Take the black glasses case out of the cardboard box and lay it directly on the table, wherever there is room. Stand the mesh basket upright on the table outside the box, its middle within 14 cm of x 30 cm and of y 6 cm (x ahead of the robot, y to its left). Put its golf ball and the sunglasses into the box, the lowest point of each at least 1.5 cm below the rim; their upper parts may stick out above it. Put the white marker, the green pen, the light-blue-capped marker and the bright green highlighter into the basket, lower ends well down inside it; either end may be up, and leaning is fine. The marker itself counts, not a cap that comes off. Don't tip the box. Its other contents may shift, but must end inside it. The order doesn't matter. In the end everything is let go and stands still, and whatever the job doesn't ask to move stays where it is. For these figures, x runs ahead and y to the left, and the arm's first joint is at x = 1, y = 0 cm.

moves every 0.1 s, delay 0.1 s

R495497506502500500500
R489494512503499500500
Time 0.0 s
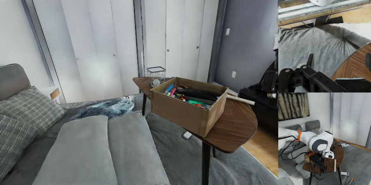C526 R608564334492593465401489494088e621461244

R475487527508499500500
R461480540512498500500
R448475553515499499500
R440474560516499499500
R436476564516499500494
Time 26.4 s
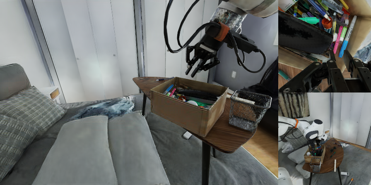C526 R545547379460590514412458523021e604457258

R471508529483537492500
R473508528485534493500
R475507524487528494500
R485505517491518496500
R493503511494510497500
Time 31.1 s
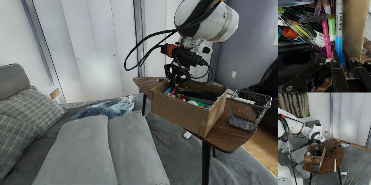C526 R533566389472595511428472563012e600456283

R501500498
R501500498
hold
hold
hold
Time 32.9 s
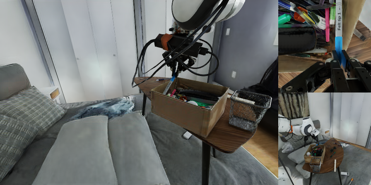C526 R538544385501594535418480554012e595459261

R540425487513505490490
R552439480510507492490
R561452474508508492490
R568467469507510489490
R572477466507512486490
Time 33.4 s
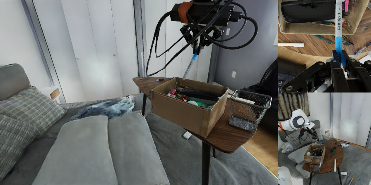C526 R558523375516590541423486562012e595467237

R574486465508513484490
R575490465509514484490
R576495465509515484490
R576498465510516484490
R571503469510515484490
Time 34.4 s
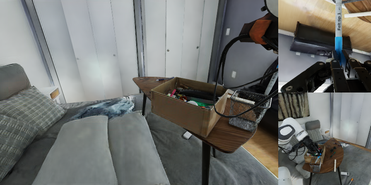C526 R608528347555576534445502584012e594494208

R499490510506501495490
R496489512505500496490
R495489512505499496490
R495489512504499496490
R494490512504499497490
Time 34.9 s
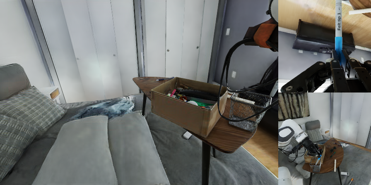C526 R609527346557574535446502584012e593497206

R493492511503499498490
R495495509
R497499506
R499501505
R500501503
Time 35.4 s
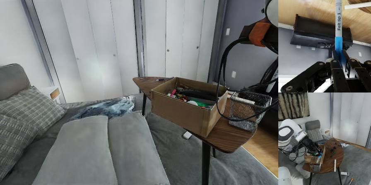C526 R607525349558571538445500584012e593496207

R501501502
hold
hold
hold
hold
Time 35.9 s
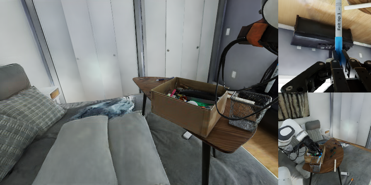C526 R607526349559572537446500584012e593494208

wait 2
R501497500
R502495500
R503495501
R503495501501500500490
R500507498
R495517495
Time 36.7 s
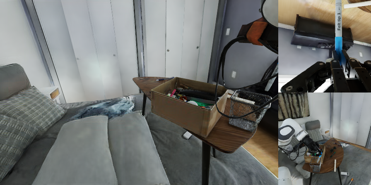C526 R607525350559572538446500584012e592495208

R488536490
R481553486
R478561484
R478562483
R482553485
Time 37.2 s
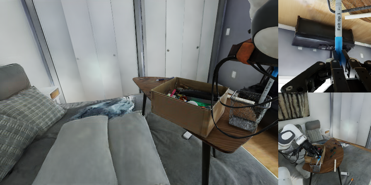C526 R602539347560571537446502584012e594496206

R485545487
R489534490501500503490
R492526492500500503490
R494519494500500503490
R495514495500500503490
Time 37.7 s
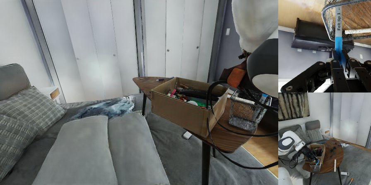C526 R599549344560570538446501584012e598497205

R496512496500500503490
R496511496500500503490
R496511496499500503490
R497511496499500503490
R498509497
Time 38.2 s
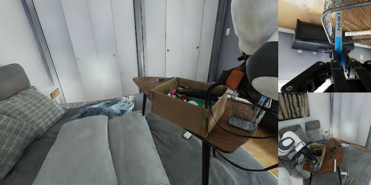C526 R598550344559571537447500585012e598497205

R499505498
R499503499
hold
hold
hold
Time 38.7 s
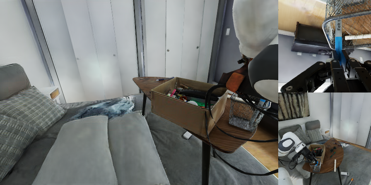C526 R598552343558572537446500584012e599497205

hold
R500499500500500500518
R500499500500500500518
R500499500500500500518
R500499500500500500516
R500499500500500500507
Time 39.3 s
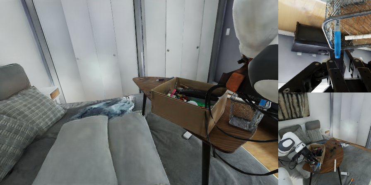C526 R598552343558572537446500584030e599497205

hold
hold
hold
hold
hold
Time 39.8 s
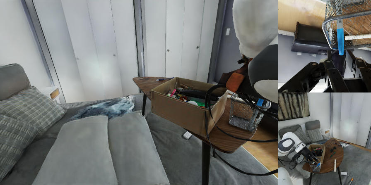C526 R598552343558572537446500584030e599497205

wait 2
R498494498
R495489497
R489477495499498500500
R485466493496496500500
R486466505487488501500
R490469517479480501500
R500489538468469501500
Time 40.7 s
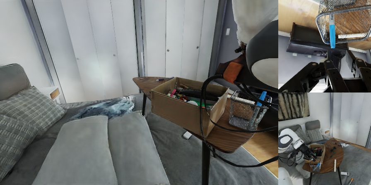C526 R591544344552575540437502578030e600492209

R506508555459461502500
R508526569453456503500
R508537576449453504500
R507544579448452504507
R505547581448451504507
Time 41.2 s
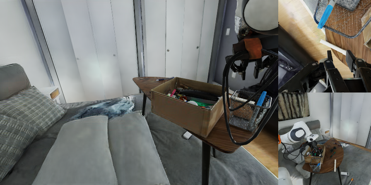C526 R593548363533592521407527526031e602469236

R505550582448450504506
R506552581447449504500
R507550575449452503500
R508546572452455503500
R507535560462464502500
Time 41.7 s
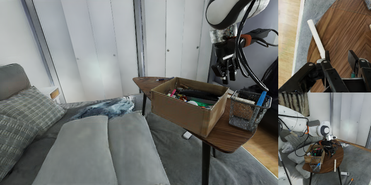C526 R594564388527595482413516453037e606457287

R506524548471473501500
R506511531482483500500
R505500518489490499500
R504494508494493497500
R504491503497495497500
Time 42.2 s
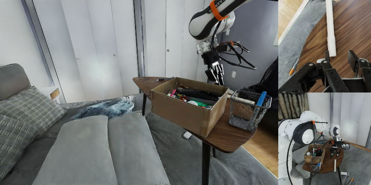C526 R595572400528590466424499435037e608466315

R504493501498495496500
R505495500498496496500
R505497499498497497500
R504499500
R503501501
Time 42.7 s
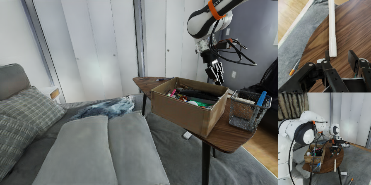C526 R595569399532588465427500432037e607466316

R502501501
hold
hold
hold
hold
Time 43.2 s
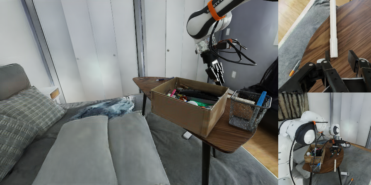C526 R596570400532588465427500432037e607467317

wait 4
R501506498
R504511496
R508523492
R511533489
R512538489
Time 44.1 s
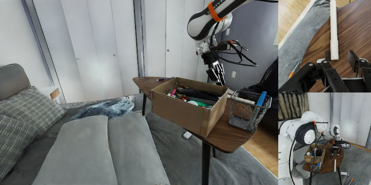C526 R597573398532587464427499432037e608467317

R512538489
R509529491
R507520494
R504511497503500500500
R503507499503500500500
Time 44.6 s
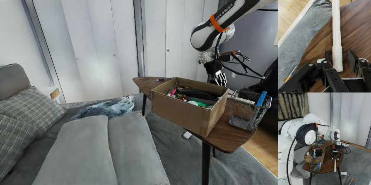C526 R600582395533587463427498432037e608467318

R502505500503500500500
R501505500503501501500
R501505500503501501500
R501505500503501501500
R502504499503501500500
R502501498
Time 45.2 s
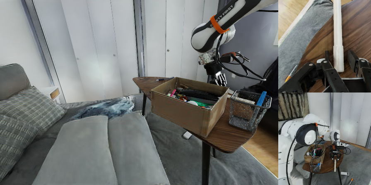C526 R601584395532588464427498431037e608467318

R501499498502501500462
R500498498501501499462
R500499498501501499465
R498499499500500500475
R499499500500500500482
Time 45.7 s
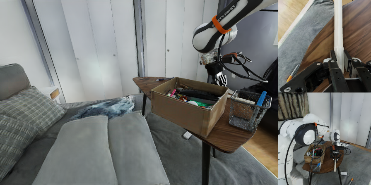C526 R601584395532588465427500432018e609467317

R499499501500500500482
R500499501500500500482
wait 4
R499494501502500502490
R499489502504500503490
R497472502508499509490
R495456499512498514490
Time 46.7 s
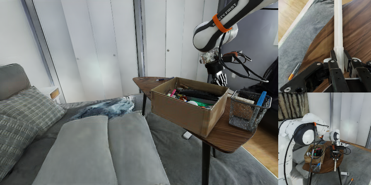C526 R601581397531590469427502432018e609464312

R489437490514493522490
R486424480515487527490
R482419465514479532490
R479420454513472534490
R475426444512468535490
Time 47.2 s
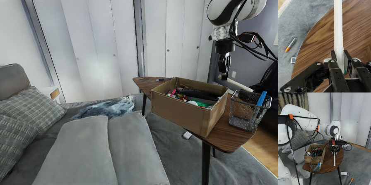C526 R595555393504599486439491421018e609457288

R471432439511465536490
R464439432510463537490
R459442428509462537490
R456451424510462538490
R453457422510462538490
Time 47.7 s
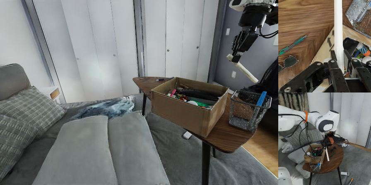C526 R585532370467594492482485403018e611457257

R454471422510464537490
R455482424509465536490
R463492438508472530490
R470497452506478525490
R480496470504485518490
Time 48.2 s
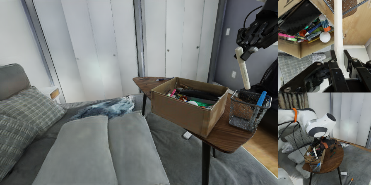C526 R572527346441579482522495403018e620463240

R486493483502490513490
R490490492501494509490
R492488496501495508490
R493488497501496508490
R493488497501496508490
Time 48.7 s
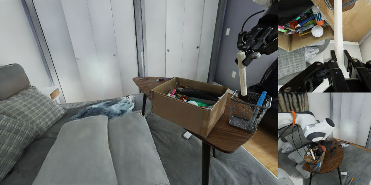C526 R570528342437575480528498404018e622464237

R494490497500497506490
R497493498500498504490
R498495500
R499497501
R500498501
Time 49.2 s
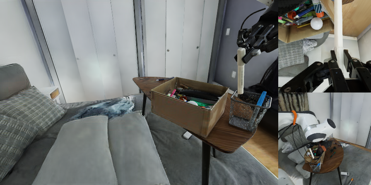C526 R568525342434572478531500405018e624464237

hold
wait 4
R502508501500500498490
R504515502501499497490
R509533503502499496490
R514550505502499496490
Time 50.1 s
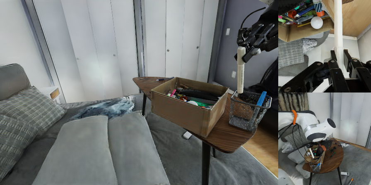C526 R568526341434572478532500405018e624464238

R519564507502499496490
R523569508502500496490
R522563508502500497490
R520554507502500497490
R517541506502500497490
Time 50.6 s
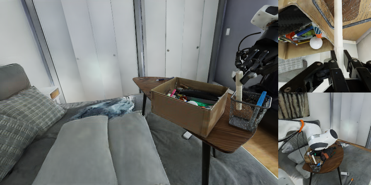C526 R573545343435572478532500405018e624462243

R515531505502500497490
R512521504502500497490
R510515503502500497490
R509512503503500497490
R509510503503500497490
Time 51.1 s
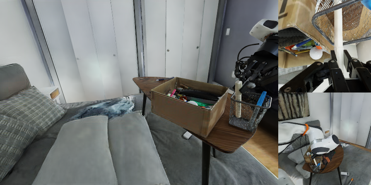C526 R575551344435572477532500405018e624460246

R509510502503500497490
R507509501502500497490
R505506500
R503503500
hold
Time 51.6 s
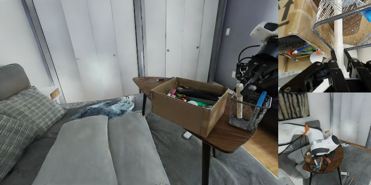C526 R577553344437575479532501405018e623460246

hold
hold
hold
R499499499500500500515
R499499499500500500515
R499499499500500500516
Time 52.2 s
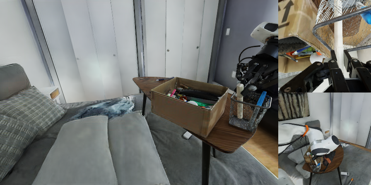C526 R577553345437575479532501405025e623461246

R499499499500500500508
hold
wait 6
R503495501
R505490502
R510476505499502499500
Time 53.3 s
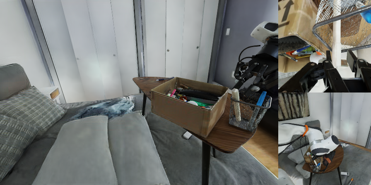C526 R577553345437575480532502405033e623461245

R515463508499503498500
R507455516498512491500
R498453522498520485500
R478468528497532476520
R463484534497541468520
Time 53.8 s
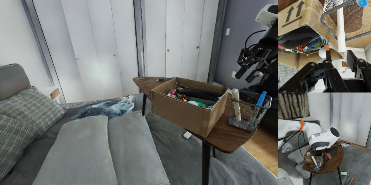C526 R578540351443582489516499401036e619463241

R454506538498547463539
R454520539498549463530
R467520532499537473521
R470524532499535476512
R471526536498536477500
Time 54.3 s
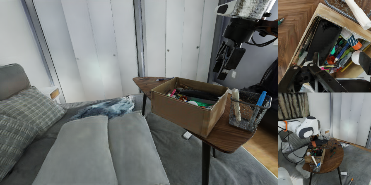C526 R563545360484598510464503407076e604463239

R472523534498532480500
R471520530498526485500
R477511523498516493500
R484503517498509498500
R489498513499505501500
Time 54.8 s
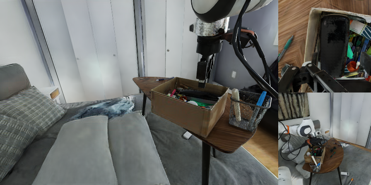C526 R557554367509599510440513421076e594461249

R491496509499503501500
R491496507
R491497505
R492498504
R494499502
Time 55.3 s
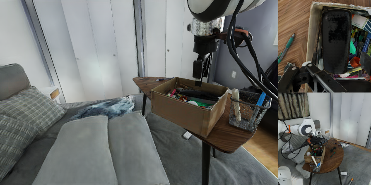C526 R556553369508599510438513422076e594460253

R497500500
hold
R501500498
R501500498
R501499498
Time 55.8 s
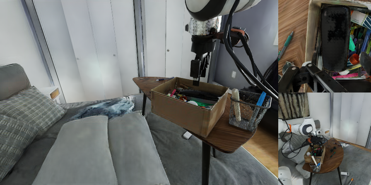C526 R555553370508599509438512423076e594459255

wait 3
R504505498
R506511497501499500500
R510525497501498500500
R512537498501497500500
R510541500502497500500
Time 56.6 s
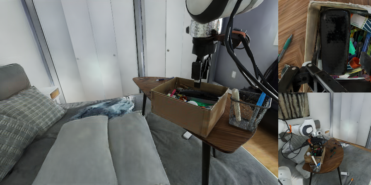C526 R557557368509599508438512423076e594459256

R507542502501496501500
R504532504501497501500
R502524505501497501500
R501515506502498501500
R501509506502498501500
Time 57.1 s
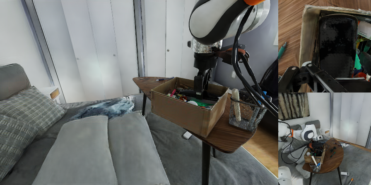C526 R559567368509599507439511422076e595458258

R501506505502499501500
R501505505502499501500
R501505505502499501500
R501505505502499501500
R502505503
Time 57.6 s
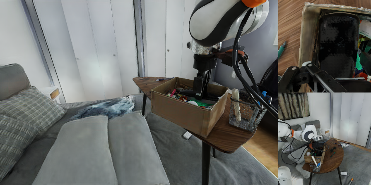C526 R558567369508599508439512422076e595458259

R502504502
R501502501501499501460
R500501500501499500460
R500500500500499500460
R500499499500499500460
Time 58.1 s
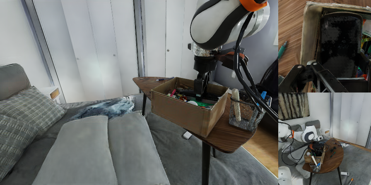C526 R559569369508599509439512422064e595458259

R500499499500499500460
R500499499500499500460
hold
hold
hold
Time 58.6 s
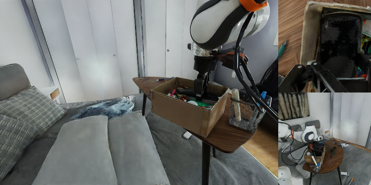C526 R559569369508599509440512421064e595458259

hold
R500495500
R499491500
R498474500
R496458500500502501490
R499439501499506501490
R501426501498509502490
R515432504497515503490
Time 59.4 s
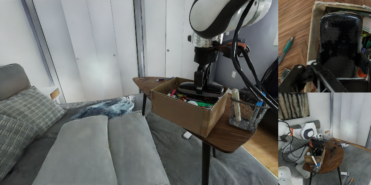C526 R559556371509599510438513422063e595459256

R529442508497520505490
R549464515496525505490
R564480521496527505490
R568499523495528505490
R567512523495528505490
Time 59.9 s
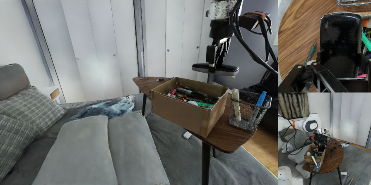C526 R577542377506600508421510440063e595459256

R556534520495528505490
R548551518495528505490
R539566517496527504490
R533574515497526504490
R525573512497522503490
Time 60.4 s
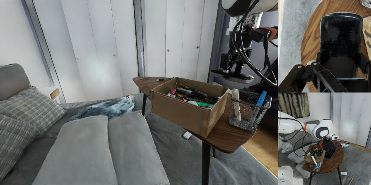C526 R597559383501600502406502466063e597457267

R519569510498518502490
R511555508498512500490
R504543506499508500490
R500528505499506499490
R499517504499505499490
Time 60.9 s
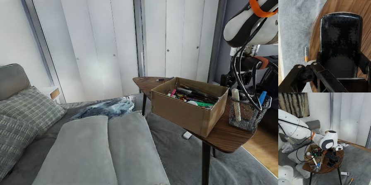C526 R601580385499600500402499478063e602456279

R500509503500504499490
R501505503500504499490
R502503502500503498490
R502503502499503498490
R502503502499504499490
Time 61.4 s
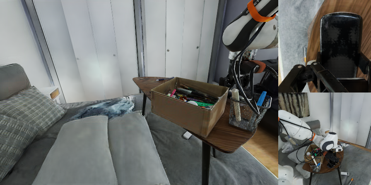C526 R601581386499600500402499478063e603456282

R501503502499504499490
R501503502500503499490
R500502502
R499501502
hold
